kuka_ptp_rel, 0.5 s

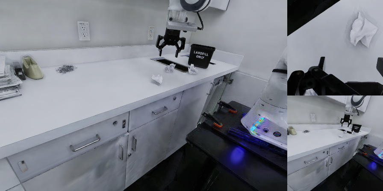R joints 9 -4 6 -133 -2 129 50, 489 121 149, 1 -2 -100, 59 81 -1, 88. Camera 28 756 327, 60 -63 -49, -67 -73 10

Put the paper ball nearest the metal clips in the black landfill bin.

PTP_REL {A1 1.53, A2 1.75, A3 1.45, A4 1.32, A5 -0.21, A6 -0.05, A7 2.49}
GRIP(88.0)
